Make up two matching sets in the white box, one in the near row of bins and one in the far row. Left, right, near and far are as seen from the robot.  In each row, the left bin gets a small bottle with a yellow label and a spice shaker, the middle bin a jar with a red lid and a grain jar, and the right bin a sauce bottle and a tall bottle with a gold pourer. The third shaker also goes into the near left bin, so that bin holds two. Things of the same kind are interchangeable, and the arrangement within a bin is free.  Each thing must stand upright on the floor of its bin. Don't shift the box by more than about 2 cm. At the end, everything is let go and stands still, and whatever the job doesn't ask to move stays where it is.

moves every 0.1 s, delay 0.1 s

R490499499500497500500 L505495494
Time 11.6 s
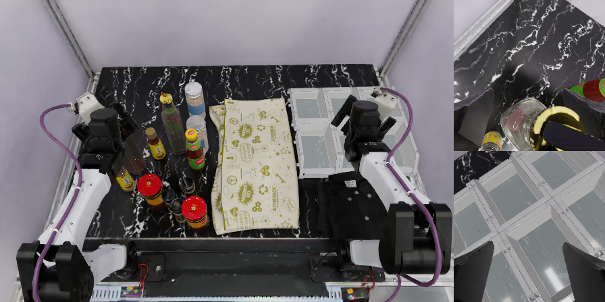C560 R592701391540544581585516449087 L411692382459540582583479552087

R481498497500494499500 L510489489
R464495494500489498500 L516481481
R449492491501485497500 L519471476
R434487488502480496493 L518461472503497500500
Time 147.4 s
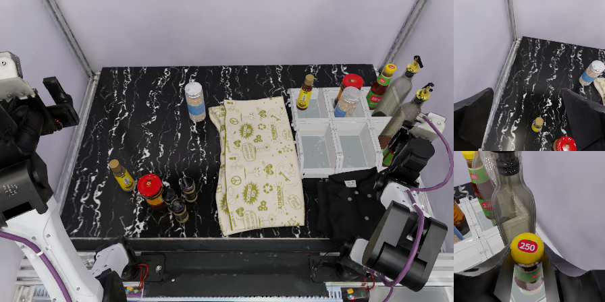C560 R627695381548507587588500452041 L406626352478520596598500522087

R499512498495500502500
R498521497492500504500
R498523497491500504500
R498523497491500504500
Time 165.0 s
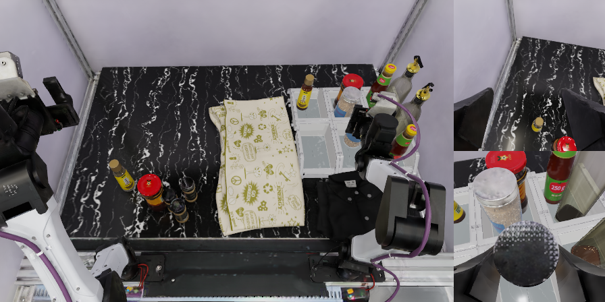C560 R600707399520526594598500479060 L406626352478520596598500522087

R502507501
R502508501
R502508501
R501507500
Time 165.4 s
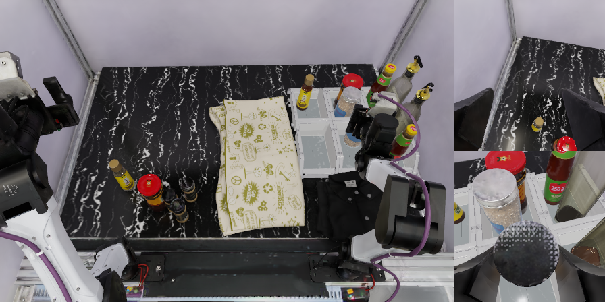C560 R601707400520526594598500479060 L406626352478520596598500522087

R500503500
hold
hold
hold
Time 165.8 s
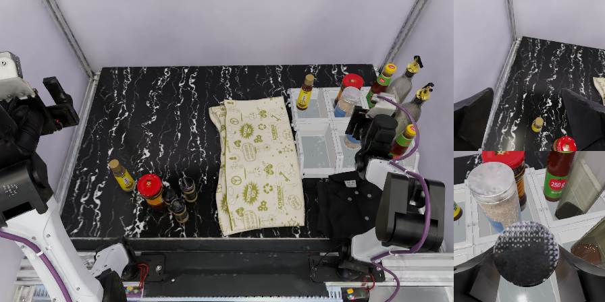C560 R601709400520527594598500479060 L406626352478520596598500522087

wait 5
R500503501
R500508501
R500508500
R500508499
R500507498499500500519
R500504499500500500519
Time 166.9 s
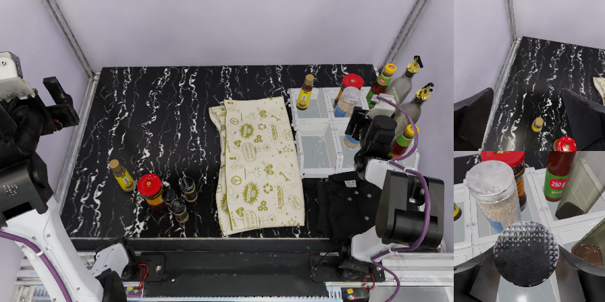C560 R601710400520527594598500479060 L406626352478520596598500522087

R500504499500500500518
R499511497497500501500
R499517494494500501500
R499519494493500501500
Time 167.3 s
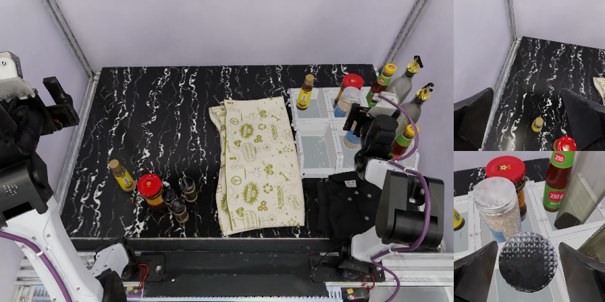C560 R601706401521520596598499479077 L406626352478520596598500522087

R498519494493500501500
R497508488493500502500
R496496483494500501500
R494485476496500501500
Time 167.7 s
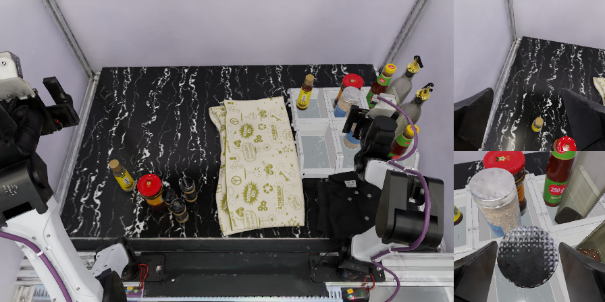C560 R601709400521525595598499479077 L406626352478520596598500522087

R493472471
R490471467
R487478465499498501500
R473488464496492501500
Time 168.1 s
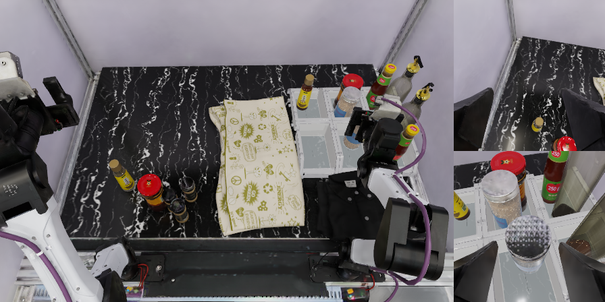C560 R599700392521523595598499479077 L406626352478520596598500522087

R461494464494487501500
R442501466492479501500
R426507468491472501500
R418514471490468500500
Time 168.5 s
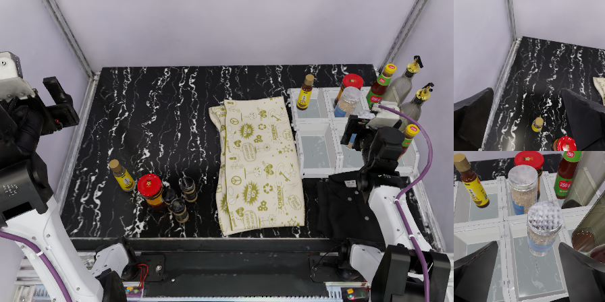C560 R589694382509524597600499491077 L406626352478520596598500522087

R417519472490467499500
R417520473490466499500
R419518474491467498500
R420514474493467498495
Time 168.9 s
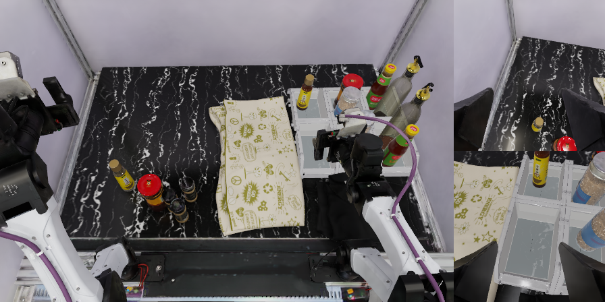C560 R563698375477531592597499525077 L406626352478520596598500522087

R421512475494467497495
R421510477495467497495
R421508478496468497500
R420500480498467498500
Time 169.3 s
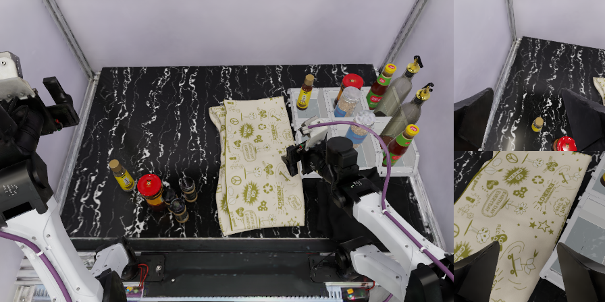C560 R539705367448540576583500556072 L406626352478520596598500522087

R418491482501467499500
R417486485503467500500
R416484484504467501500
R415485483504466501500
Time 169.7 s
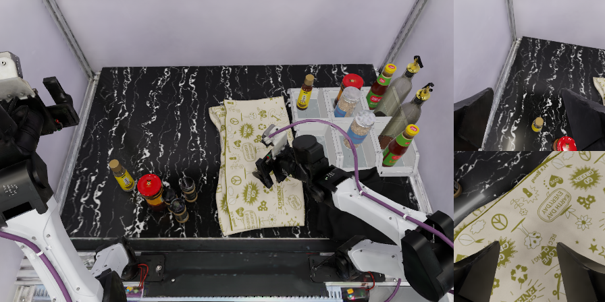C560 R516711360429549552560501580072 L406626352478520596598500522087

R415485482504466501500
R418485481504467502495
R422486479503468501495
R434487478502472501500
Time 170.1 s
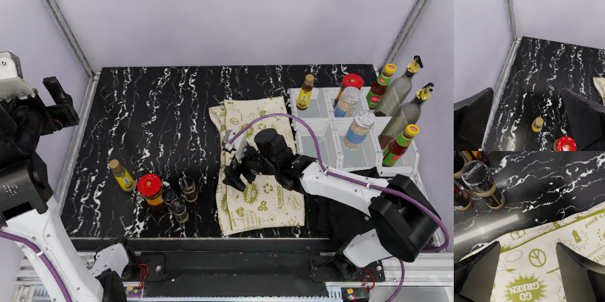C560 R494711355419551529534501594070 L406626352478520596598500522087

R444488477501475500500
R459490479501481500500
R469492481500484499500
R481493486500489500500
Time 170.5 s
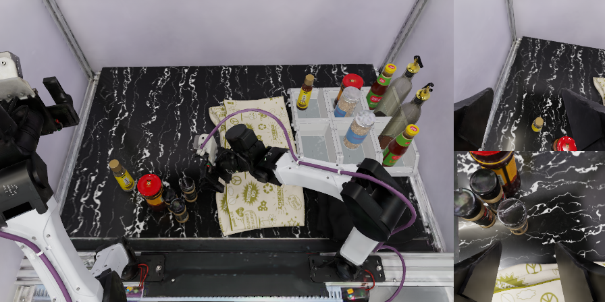C560 R475710350414551508509499600067 L406626352478520596598500522087

R488492490500493500500
R493492492500495501500
R493491493500496501500
R493490494500497501500
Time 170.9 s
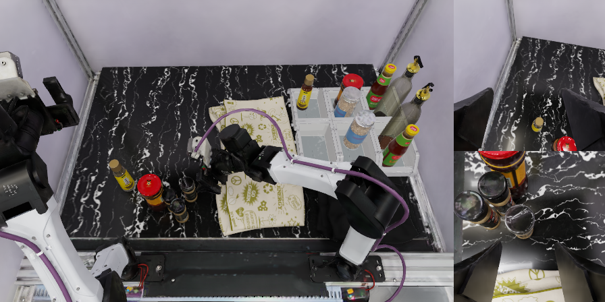C560 R473711349415552504505499600067 L406626352478520596598500522087

R493490494500497501500
R493491495500497502500
R495494496
R499498498
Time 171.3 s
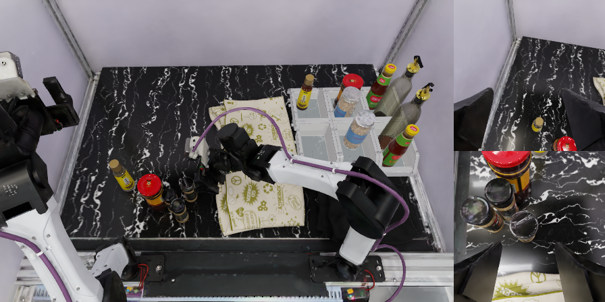C560 R472709348414551503502499600067 L406626352478520596598500522087

hold
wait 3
R495505499
R491510498
R485515498
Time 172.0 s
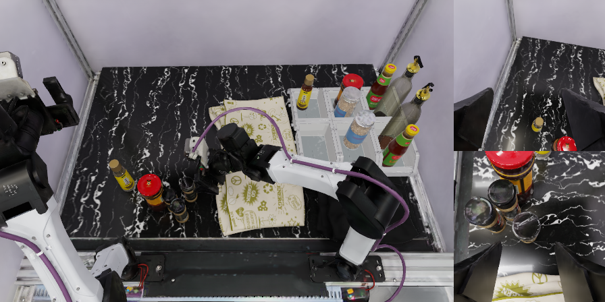C560 R471709347414551501501500600067 L406626352478520596598500522087

R481518499
R481515503
R481510507502504502500
R484504509502505503500
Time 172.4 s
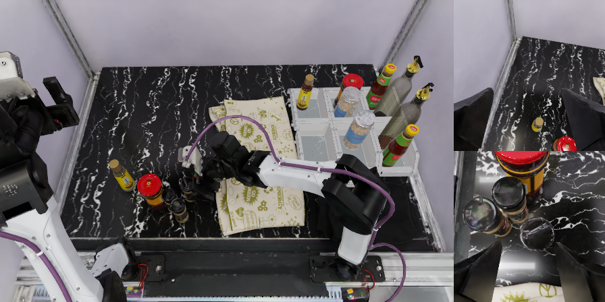C560 R467716344415553497497502600067 L406626352478520596598500522087

R485500510503505503500
R490498509502505503494
R492498509502504502494
R495497509502504502492
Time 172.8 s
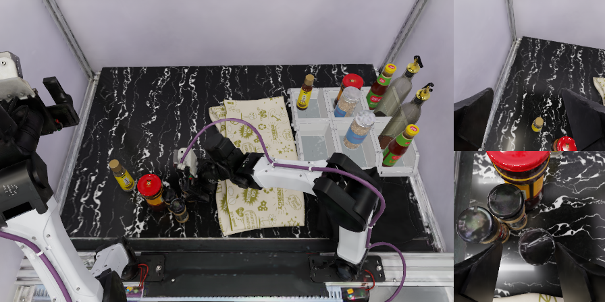C560 R464718344415552498498501600064 L406626352478520596598500522087

R495497508502504502495
R496498508502504502492
R497498507501504502495
R497499506501503501493
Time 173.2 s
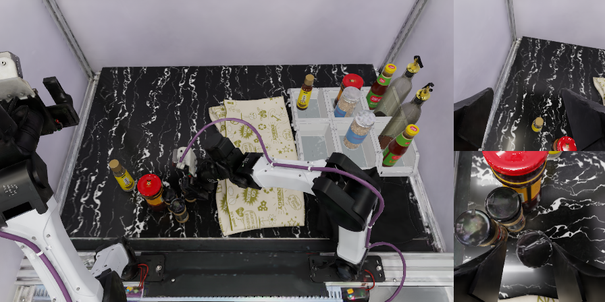C560 R463717345414552498498500600056 L406626352478520596598500522087

R498500504
R499501502500502500460
R499500501500501500460
R500499500500500500461
